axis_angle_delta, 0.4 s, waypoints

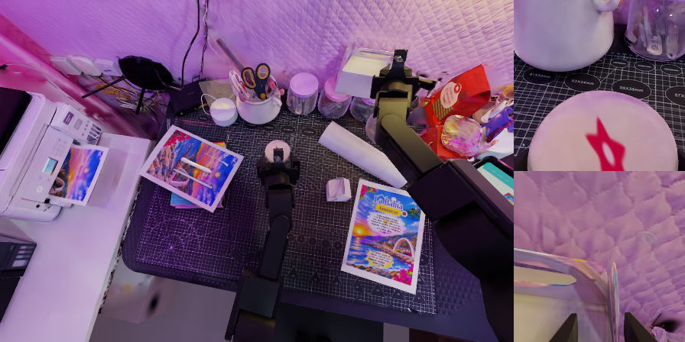R 760 -57 241, 95 -17 -25, -10 -96 25, 25. L 521 231 107, 90 15 -41, 16 -99 0, 76. Camera 232 195 828, 30 12 -94, 15 -99 -8

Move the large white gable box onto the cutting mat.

right position: 0.4 -0.8 0.6; rotation: -0.73 -0.31 -0.61 0.7; gripper: 0.1
left position: -4.9 3.5 -2.2; rotation: -0.03 -0.02 1.00 3.9; gripper: 5.5
